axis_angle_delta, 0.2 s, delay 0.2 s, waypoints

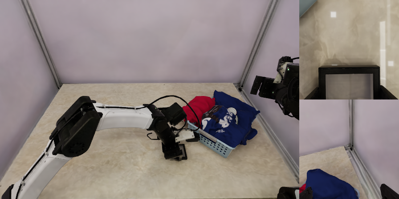R 371 -440 264, 90 -27 -33, -30 -95 -3, 91. L 249 -101 14, 1 -44 -90, -100 -2 1, 69. Camera -174 15 648, 77 0 -64, 0 -100 0

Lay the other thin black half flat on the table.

right position: 0.0 0.0 0.0; gripper: 7.2
left position: 0.0 -0.1 0.4; rotation: -0.76 0.34 -0.55 0.7; gripper: 9.1
